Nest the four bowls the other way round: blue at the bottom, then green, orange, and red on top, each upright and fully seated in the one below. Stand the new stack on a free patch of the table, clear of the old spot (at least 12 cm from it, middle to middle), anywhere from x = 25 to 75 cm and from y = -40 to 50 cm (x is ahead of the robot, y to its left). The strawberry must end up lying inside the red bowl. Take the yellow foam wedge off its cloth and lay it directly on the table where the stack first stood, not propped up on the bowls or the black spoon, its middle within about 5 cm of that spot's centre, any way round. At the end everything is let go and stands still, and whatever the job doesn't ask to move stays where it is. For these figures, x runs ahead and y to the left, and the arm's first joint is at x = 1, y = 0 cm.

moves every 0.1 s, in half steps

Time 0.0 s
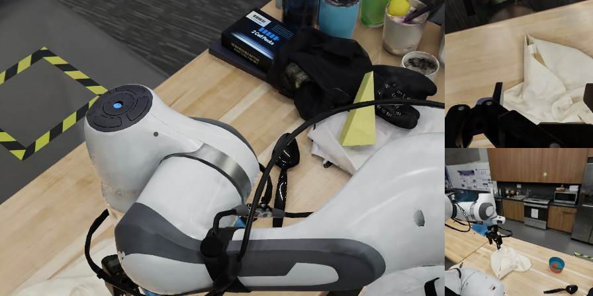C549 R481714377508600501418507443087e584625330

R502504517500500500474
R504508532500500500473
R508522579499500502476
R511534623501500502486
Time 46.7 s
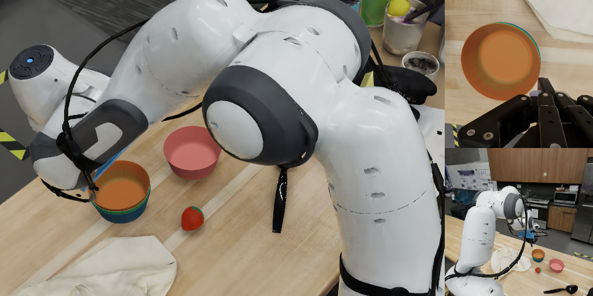C549 R440759454510599512437516424000e518631391

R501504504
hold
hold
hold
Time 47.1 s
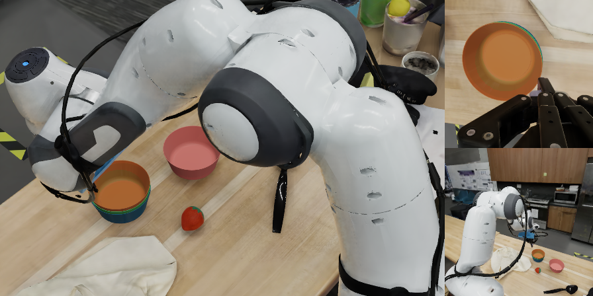C549 R440760454511598513437517425000e517631391

hold
hold
hold
R502510499500500500530
R505522497500500500530
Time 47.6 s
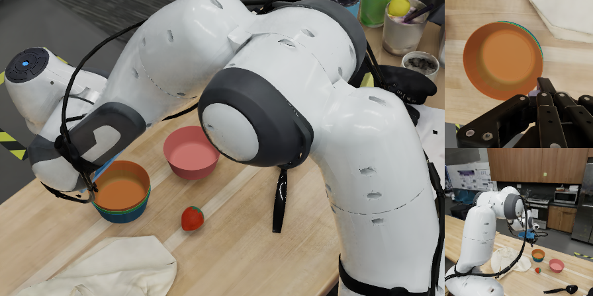C549 R440760454512598513437518425007e517632391

R507546496500500500527
R507568496499500502518
R503570497499500502509
R501564498
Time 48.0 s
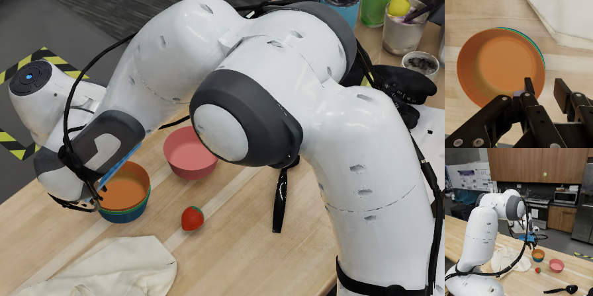C549 R442767454514598513437518425030e514634393

R497548497
R494534500502500507500
R492520500502500507500
R494510500503500505500
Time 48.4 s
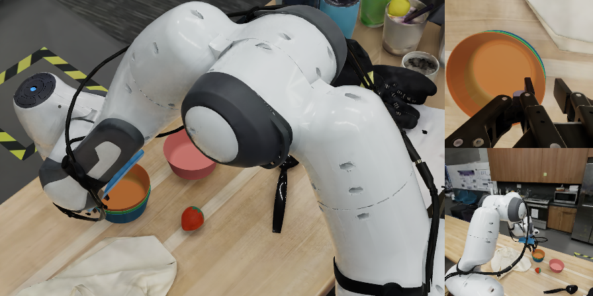C549 R442772454514598513437518425030e512636394

R494506500
R494504500
R494504500
R494504500
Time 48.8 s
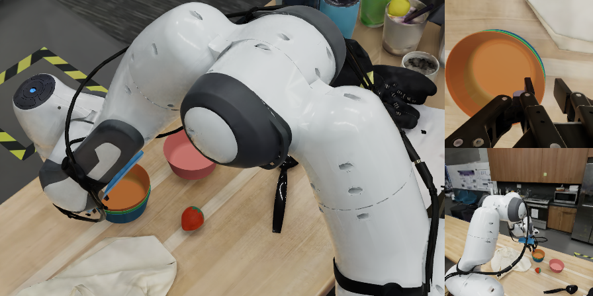C549 R442772454513598513437519425030e512636394

R496504499
R499504498
R501504496
R503502497
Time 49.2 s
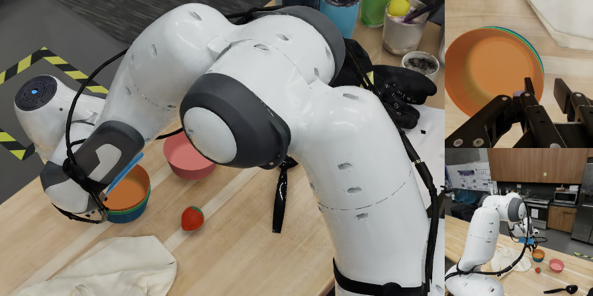C549 R441773454512598514437518425030e512637395

hold
hold
hold
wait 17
R500500500500500500470
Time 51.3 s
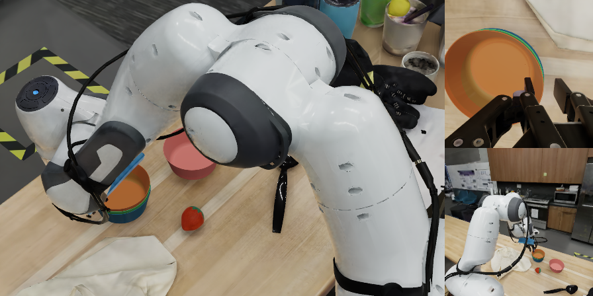C549 R441773454512598514437518425028e512636394

R500500500500500500470
R500500500500500500473
R500500500500500500483
R500500500500500500493
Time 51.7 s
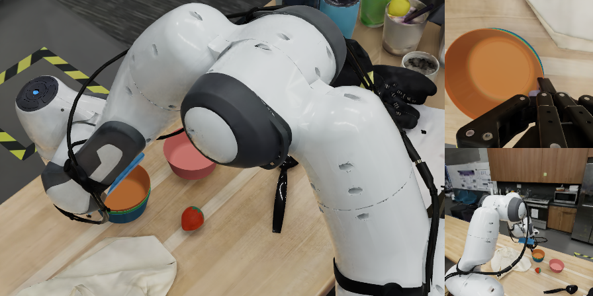C549 R441773454512598514437518425002e512636394

hold
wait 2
R500488500
R500476500
R500464500
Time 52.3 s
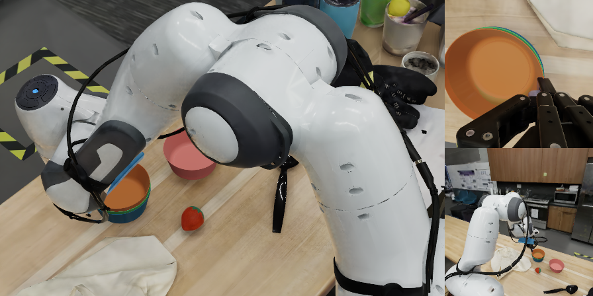C549 R441772454511598514436518425002e513636394

R502456499
R505464497
R506476493
R504490491
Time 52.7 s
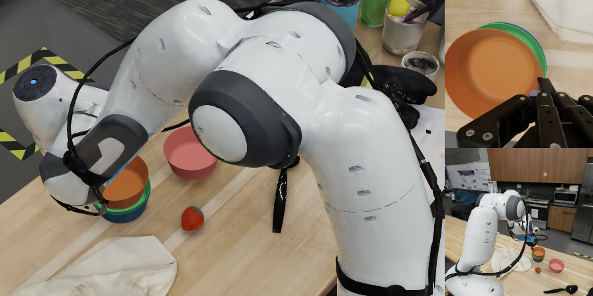C549 R441767455511598515436519425002e515634393

R504498491
R503500490
R502498492
R500498494
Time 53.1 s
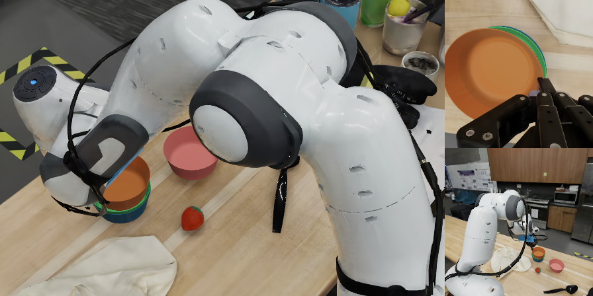C549 R442767454512598515436519425002e515634392

R497498495
R497498497
hold
hold
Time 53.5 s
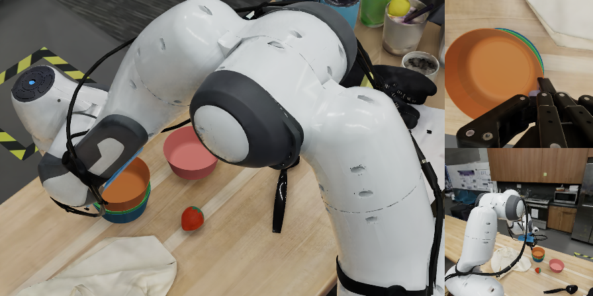C549 R442767453512598514436519425002e515633392

R497498503
R499500504
R499500504
R499500504
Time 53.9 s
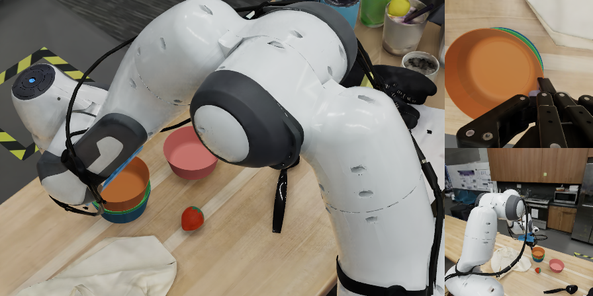C549 R441767453512598514437518425002e515633392

hold
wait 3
R498518501
R495532505
R492542506
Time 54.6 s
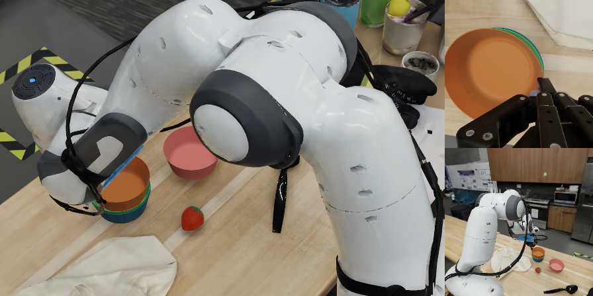C549 R442767454512598513437518425002e515634392

R490550508
R487540511
R487530511
R489518511503500505528
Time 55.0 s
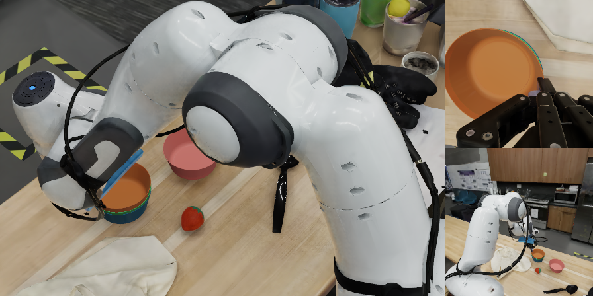C549 R442772453513598512437518424003e513636394

R489512511503500505528
R491496512503500505526
R493482511503500505516
R513468520503500503507
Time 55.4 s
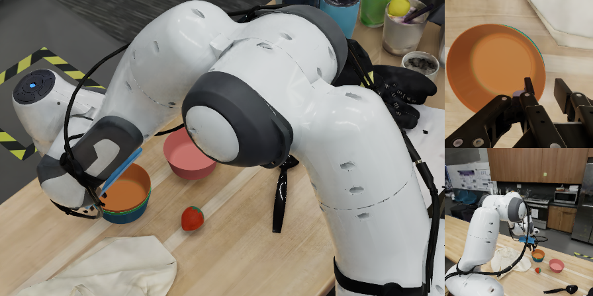C549 R441771455512598513436517425030e513636395

R534456530
R575462553
R610472568502498499500
R642486581503500497500
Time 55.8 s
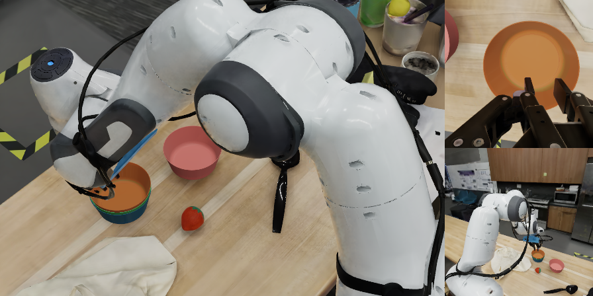C549 R447767462512598514436518425029e517634395

R654494584
R643500577505498497500
R627504569504498499500
R590528544506496500500
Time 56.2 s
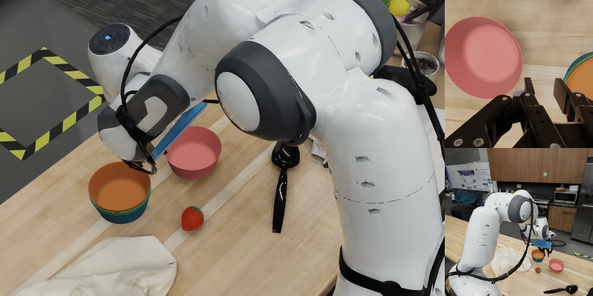C549 R469767477514598514436520426029e524632399

R559550526506496500500
R531560508506494500500
R512564501504494499500
R506556502504496499500
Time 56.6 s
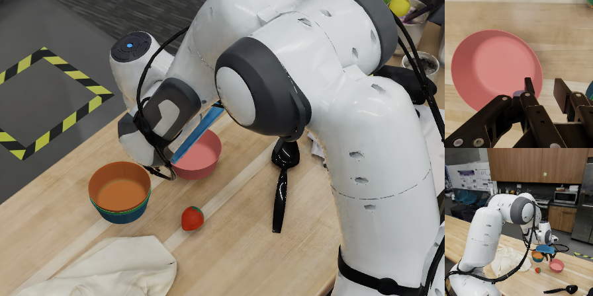C549 R476774480514598514436520426029e524634402

R503548505
R504530507506498500500
R502518509506498500500
R501508511507498498500
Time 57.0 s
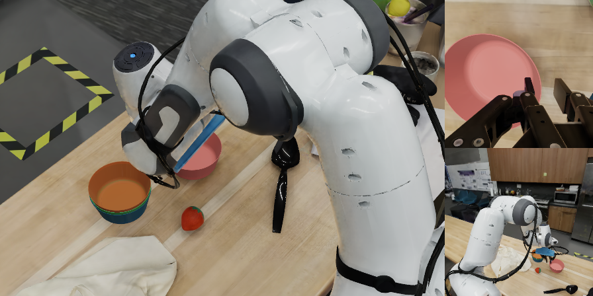C549 R476778479513598514437519425029e522636404

R499504510507498498500
R499504510507498498500
R500504508506500500500
R500504506
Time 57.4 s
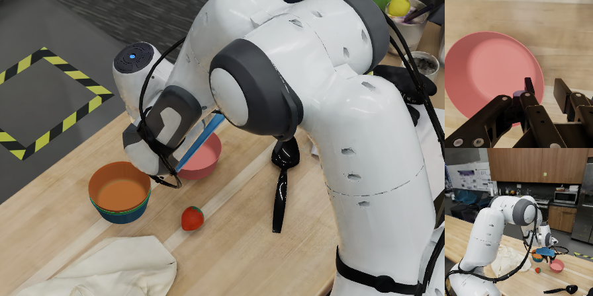C549 R477778480514598515437521425029e522636404

R499506504
R498504499
hold
hold
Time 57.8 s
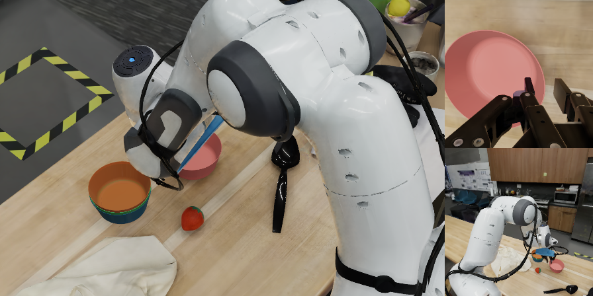C549 R476779481514598517437522425029e522637404

hold
hold
hold
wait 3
R501498498500500500470
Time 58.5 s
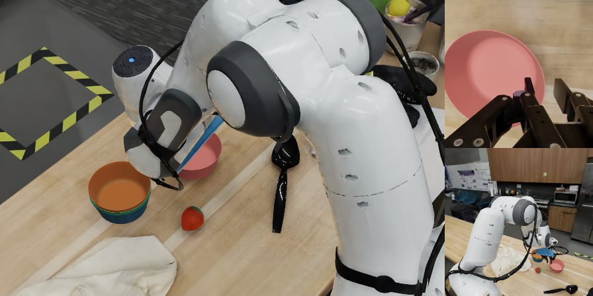C549 R476779481514598517437522426028e521637404

R501498498500500500470
R501498498500500500473
R501498498500500500483
R501498498500500500493
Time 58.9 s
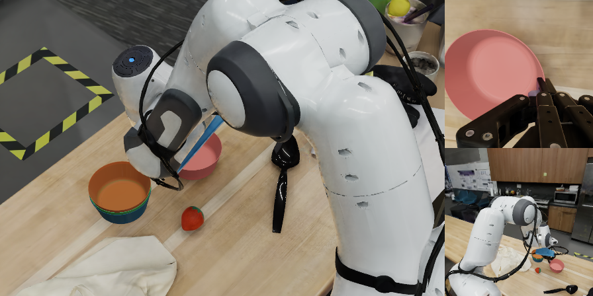C549 R476779481514598517437522426002e522637404

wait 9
R502500499
hold
hold
hold
R501488498
R501476498
R500448500
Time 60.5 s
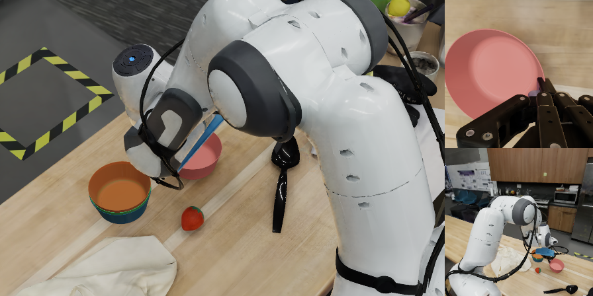C549 R476778481513598517437522426002e522636403

R502426499
R500398494
R495380486
R474396466
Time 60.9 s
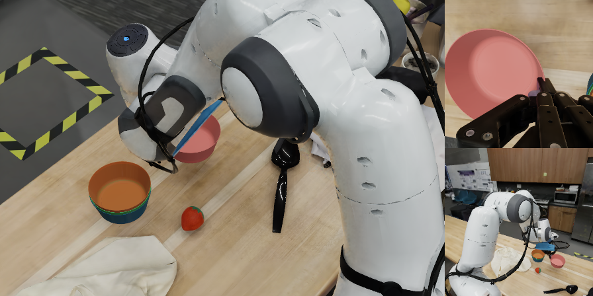C549 R475764482514597519436524427002e526631398

R452420448494498498498
R423458424492498500498
R400490409492500500498
R385508401492502500498
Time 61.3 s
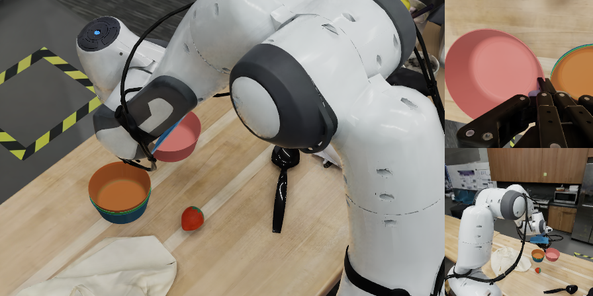C549 R464756472514597520438524425002e526627392

R381514402494502500498
R384514414494502500498
R389516427494504498498
R411516452494504498498
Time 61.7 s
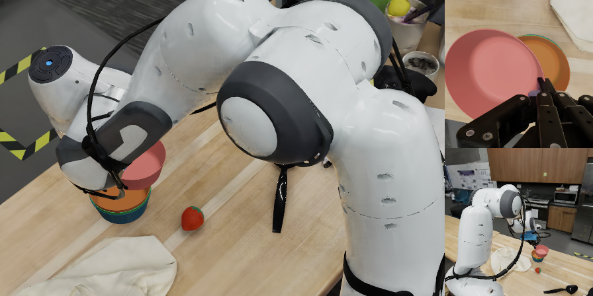C549 R449757457513597519438523425002e522628388

R431516471494504498498
R457514491494504498498
R474512504495504497498
R484508506495504497498
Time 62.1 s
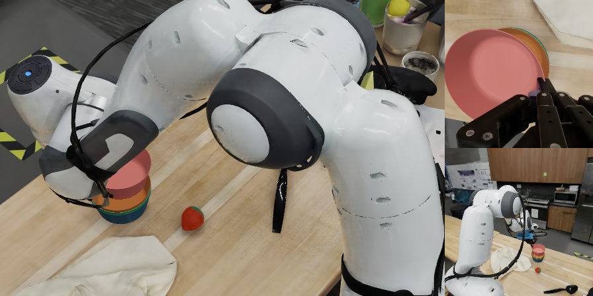C549 R443758453513597519438523425002e519629388

R486508507494504498498
R486506505
R486508505
R487508503
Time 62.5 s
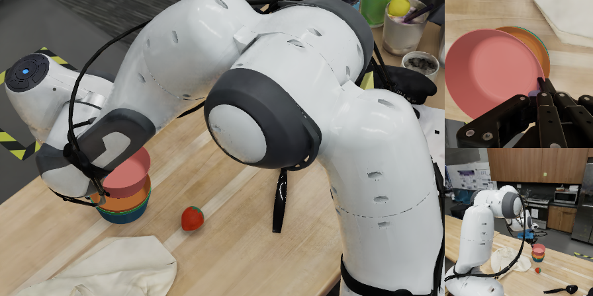C549 R443758454514597518437523426002e518630389

R489508501
R492504500
R496502499
hold
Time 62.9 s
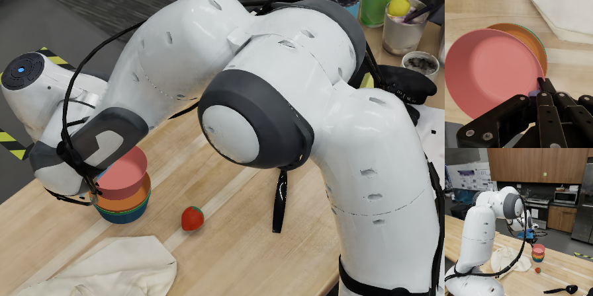C549 R441759454514598516436522426002e517631390

R502496499
R504496499
R504496499
R504496499
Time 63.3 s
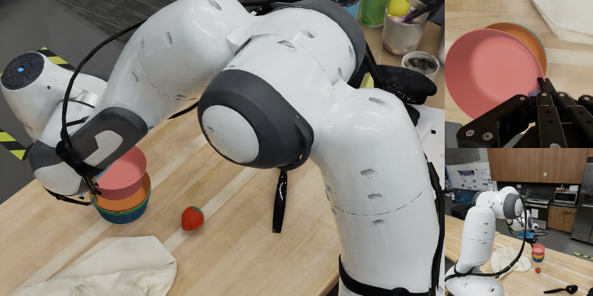C549 R441759454514598516437521425002e517631390

R504496499
R504496499
R504496499
R502496499
R502496499
R503498497
R503498497
R503500497
